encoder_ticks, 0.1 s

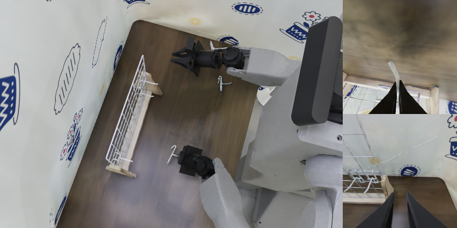R joints 31 -5 -1 125 -7 -25 -1, 444 -223 271, 93 6 -38, 4 -100 -4, 20. L joints -2 39 -57 -108 -111 -14 49, 338 74 61, 52 -15 -84, 2 99 -16, 3. Camera 311 264 1431, 7 -24 -97, -96 -28 0
2405,1990,2041,3466,1967,1759,2039,20,2024,2494,1402,819,790,1893,2608,3

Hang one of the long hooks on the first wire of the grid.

2405,1990,2041,3466,1967,1759,2039,20,2031,2493,1464,787,912,1889,2540,0
